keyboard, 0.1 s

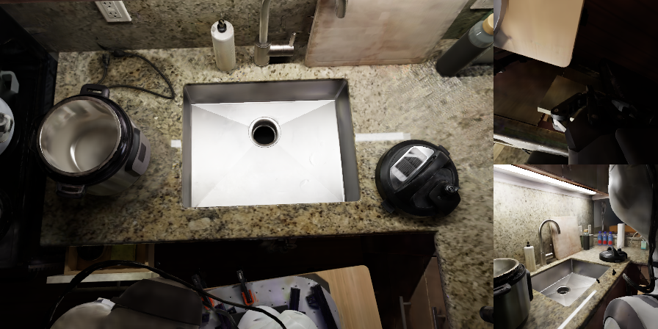R -365 1086 -142, -2 93 37, -90 14 -41, 0. Camera 989, 0 97 23, 100 0 0

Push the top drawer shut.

> w11 i2
